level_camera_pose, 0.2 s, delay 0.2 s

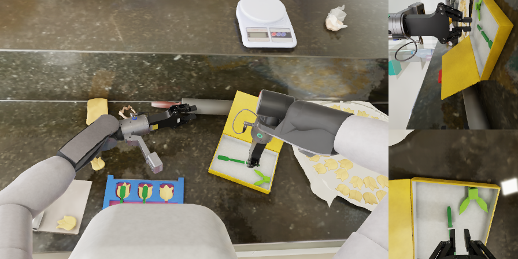R 237 799 448, 0 100 0, -26 0 -97, 14. L 61 760 584, 93 0 36, 0 100 0, 29. Camera 846, 7 82 57, 100 -9 0
R559700362500600500474500403014 L515690396593500536500600500029

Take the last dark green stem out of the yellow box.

R562700364499600500477500403013 L515690396593500536500600500030
